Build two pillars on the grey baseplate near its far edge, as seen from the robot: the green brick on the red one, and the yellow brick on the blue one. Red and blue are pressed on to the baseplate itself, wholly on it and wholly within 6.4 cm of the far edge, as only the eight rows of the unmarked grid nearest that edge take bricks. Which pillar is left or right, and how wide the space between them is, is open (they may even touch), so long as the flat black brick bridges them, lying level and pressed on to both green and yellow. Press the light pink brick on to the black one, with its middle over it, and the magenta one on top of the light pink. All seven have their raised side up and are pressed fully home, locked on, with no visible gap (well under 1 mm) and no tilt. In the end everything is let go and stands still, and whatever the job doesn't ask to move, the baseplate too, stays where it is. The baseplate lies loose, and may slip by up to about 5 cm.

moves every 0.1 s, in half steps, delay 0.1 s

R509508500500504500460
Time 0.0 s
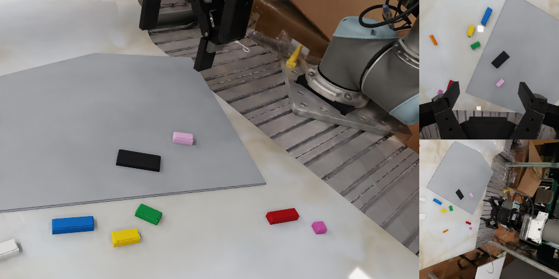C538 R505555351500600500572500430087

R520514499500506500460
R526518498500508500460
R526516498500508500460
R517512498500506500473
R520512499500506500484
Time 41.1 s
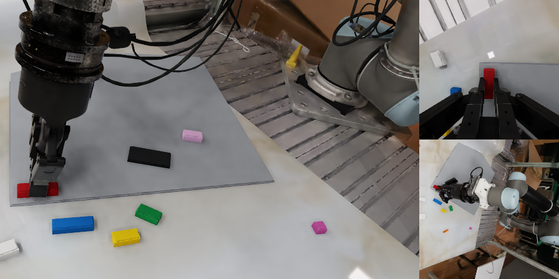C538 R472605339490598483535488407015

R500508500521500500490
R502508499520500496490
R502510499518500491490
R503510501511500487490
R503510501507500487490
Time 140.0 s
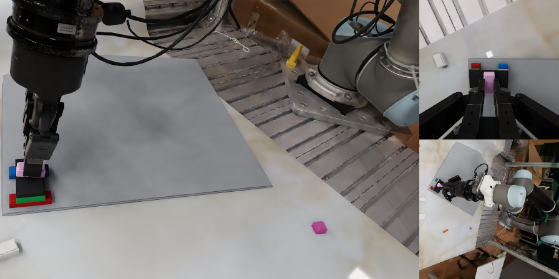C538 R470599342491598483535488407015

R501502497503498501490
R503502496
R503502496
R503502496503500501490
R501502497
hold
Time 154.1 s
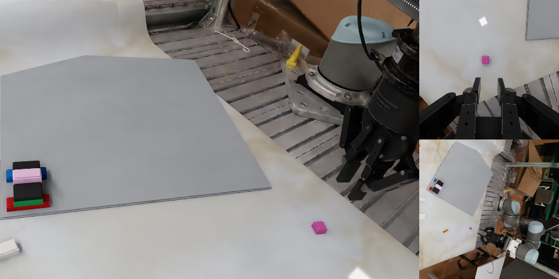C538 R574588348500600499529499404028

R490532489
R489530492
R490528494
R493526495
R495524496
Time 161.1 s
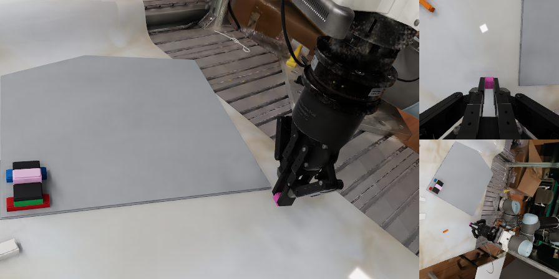C538 R551594344498600498530498404014

R470494500
R470494498498498501490
R470496500
R467494497
R467494497498500501490
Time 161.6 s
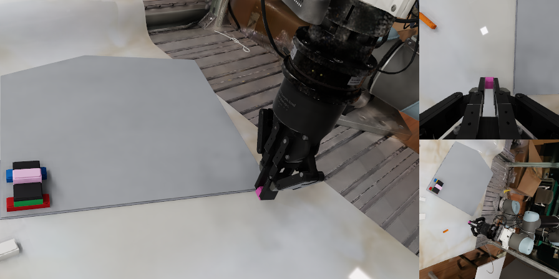C538 R544592344498600497530497405014

R468496499
R468496499496500502490
R467496497
R470496498
R470496498
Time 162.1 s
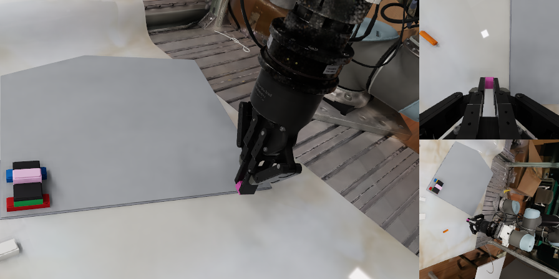C538 R537591344497600495531496405014

R470496498498500501490
R467496497
R467498497
R465498498498498501490
R468498499
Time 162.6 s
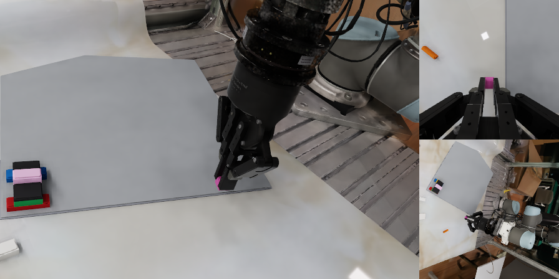C538 R529591343496600494531496405014

R467496497
R470496498497500499490
R470498500
R468498499
R467498497498500501490
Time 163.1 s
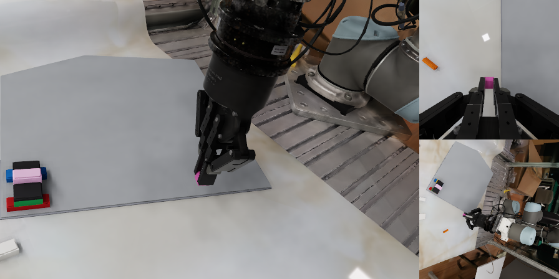C538 R522590343496600493532494405014

R468500499
R468500499496498502490
R465498498
R465498498
R470498498
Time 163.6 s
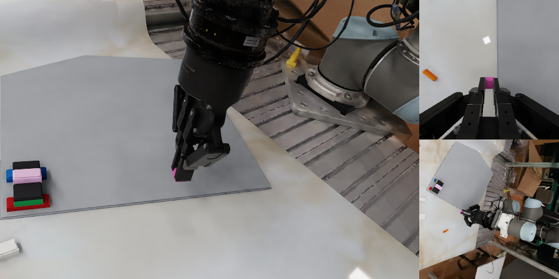C538 R515590343495599491533493406014

R470500498
R470500498498500501490
R466500500
R468500499
R465500498498500501490
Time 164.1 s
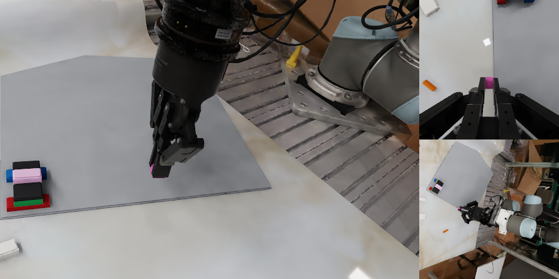C538 R508589342495599491533493406014

R468502499
R465500498496498502490
R470500498
R470500498
R468500499
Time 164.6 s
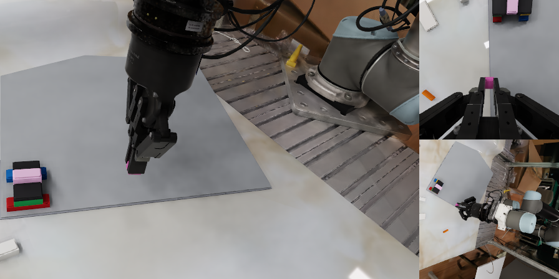C538 R500590342494599489534492406014

R465502498
R468502499498500501490
R468502499
R468502499
R465502498498500501490
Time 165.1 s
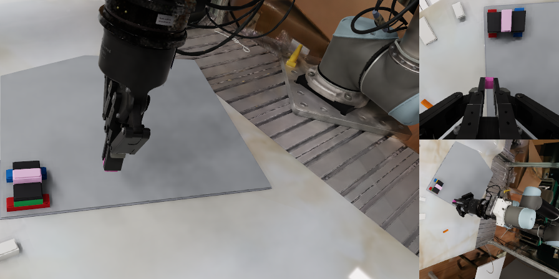C538 R493590342493599488534491406014

R470502498
R468502499496498502490
R468504499
R466504500
R467504497
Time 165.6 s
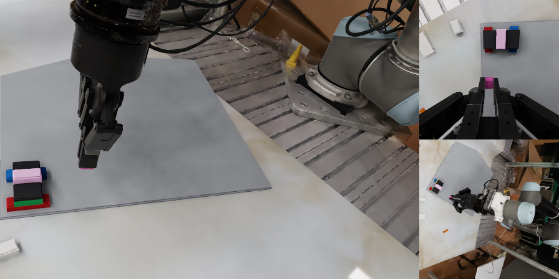C538 R486590341492599487535490407014

R470504498
R472504499498500501490
R475504500
R477504499
R479504500
